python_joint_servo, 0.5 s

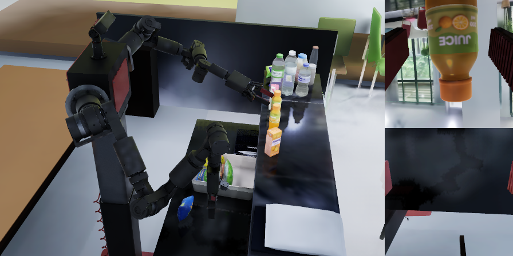R joints -70 61 126 -110 44 141 16, 449 -440 379, 1 1 -100, -4 -100 -1, 86. L joints 37 58 -34 -104 5 64 104, 675 148 524, 89 -32 -32, 36 93 5, 63. Camera 488 -1562 1513, -8 82 -56, 99 10 0
right.servo_j([-1.218, 1.061, 2.198, -1.918, 0.763, 2.463, 0.283])
right.gripper.move(0.086)
left.servo_j([0.650, 1.004, -0.598, -1.822, 0.079, 1.120, 1.816])
left.gripper.move(0.063)

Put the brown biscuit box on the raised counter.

left.servo_j([0.675, 1.011, -0.623, -1.856, 0.090, 1.150, 1.837])
left.gripper.move(0.064)
